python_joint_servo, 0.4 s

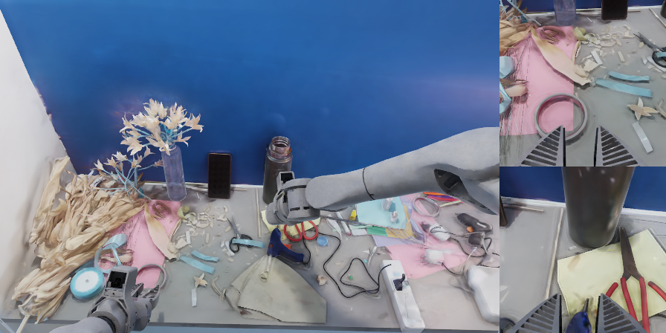R joints 30 -25 -135 -98 143 4 -42, 634 -70 79, 55 5 -84, 10 -100 1, 37. L joints 122 46 -20 -150 -66 44 35, 380 264 93, 70 -7 -71, -11 -99 -1, 32. Camera -35 39 876, 75 -2 -66, 1 -100 3
right.servo_j([0.525, -0.440, -2.350, -1.716, 2.487, 0.063, -0.737])
right.gripper.move(0.037)
left.servo_j([2.132, 0.798, -0.341, -2.621, -1.157, 0.774, 0.608])
left.gripper.move(0.032)

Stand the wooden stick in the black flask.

right.servo_j([0.485, -0.378, -2.294, -1.773, 2.527, 0.163, -0.856])
right.gripper.move(0.038)
